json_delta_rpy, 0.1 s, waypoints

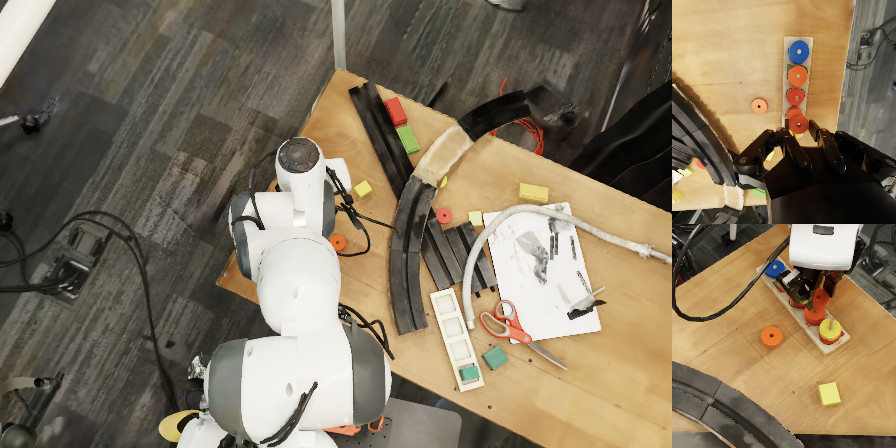R 534 165 78, 0 1 -100, 27 96 1, 35. Camera 164 -5 1408, 26 8 -96, 26 -96 0

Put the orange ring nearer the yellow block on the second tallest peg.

{"arm": {"position": {"x": 0.0, "y": 0.0, "z": -8.0}, "rotation": {"roll": -0.5, "pitch": 0.7, "yaw": -1.3}, "grip": 0.00}}
